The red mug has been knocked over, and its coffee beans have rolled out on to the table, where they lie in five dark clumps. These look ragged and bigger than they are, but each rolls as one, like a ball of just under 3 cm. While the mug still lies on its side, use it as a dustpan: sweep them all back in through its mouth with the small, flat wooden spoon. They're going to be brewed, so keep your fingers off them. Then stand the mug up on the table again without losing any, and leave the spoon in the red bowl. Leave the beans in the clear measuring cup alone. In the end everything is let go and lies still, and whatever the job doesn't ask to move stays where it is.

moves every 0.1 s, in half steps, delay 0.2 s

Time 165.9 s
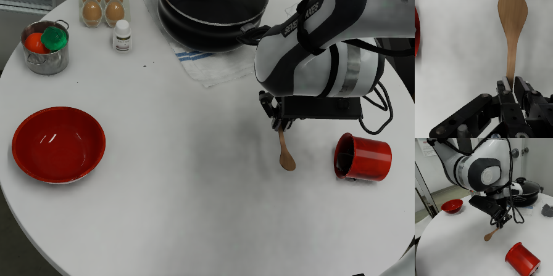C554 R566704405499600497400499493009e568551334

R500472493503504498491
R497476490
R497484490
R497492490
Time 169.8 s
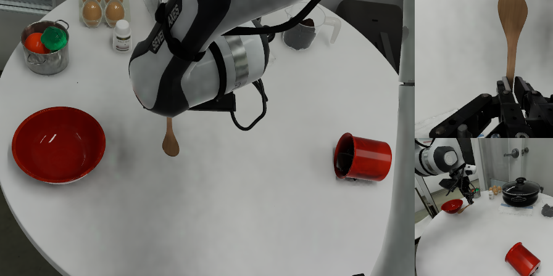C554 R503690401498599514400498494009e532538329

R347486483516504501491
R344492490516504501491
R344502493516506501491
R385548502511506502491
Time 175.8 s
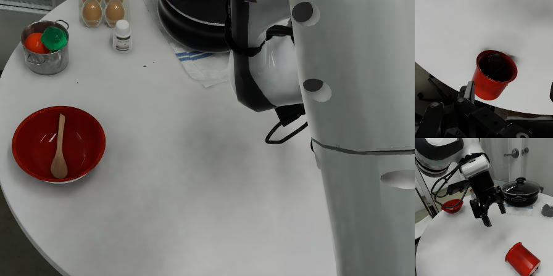C554 R589678391544590502482507598084e521537325

R612558515512528466500
R566574516508518477500
R531558515505510486500
R516536515504506492500
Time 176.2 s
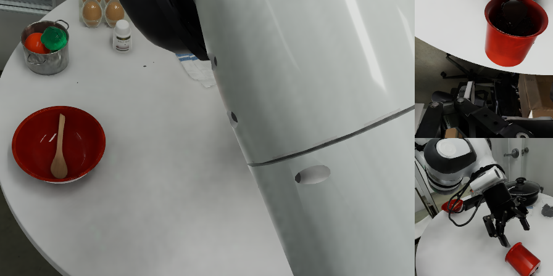C554 R607684391558581499499502600084e516551329

R509516513504504495500
R505504511503504498500
R506500508504506499500
R506500505504506499500
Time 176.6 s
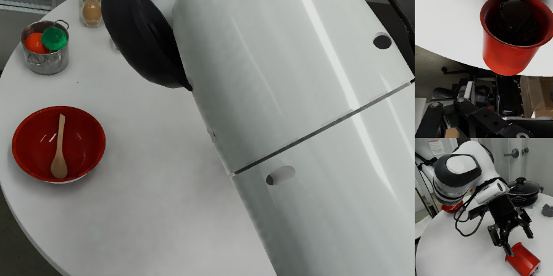C554 R608689392561579499499502600084e515559331

R507500502
R507502500
R506502498
R504502499
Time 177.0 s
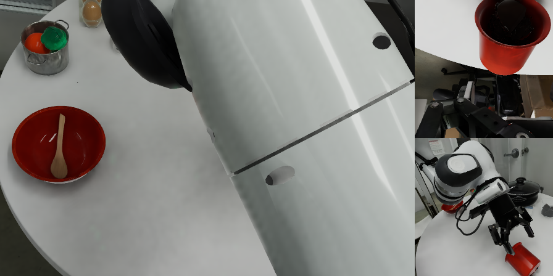C554 R609688393561579499501500600084e515559331

hold
hold
hold
hold
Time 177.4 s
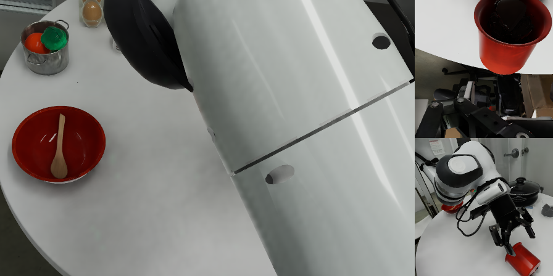C554 R609689393561579499501500600084e515560331

hold
R499520498
R499540498
R499558498
R499568498
R501554502
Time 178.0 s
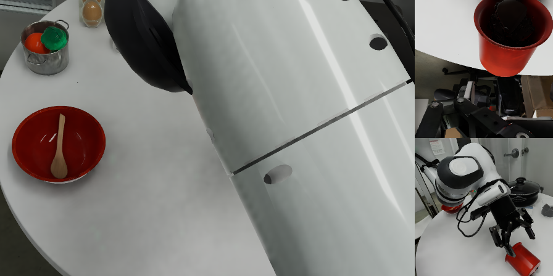C554 R609692392561579499502500600084e516562332

R501548504
R499542508
R496538508
R496530508
